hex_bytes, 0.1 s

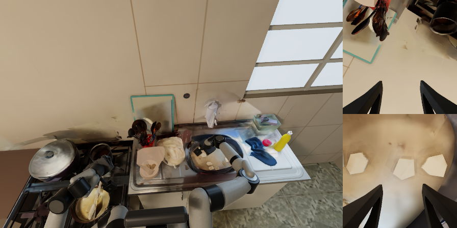R 223 1034 641, -3 100 7, -57 -8 82, 48. L -320 686 382, -7 61 79, -84 38 -37, 46. Camera 1221, -1 71 71, 100 2 0

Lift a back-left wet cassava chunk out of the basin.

7EB80B81A7F480B7D976F800800800800800800772
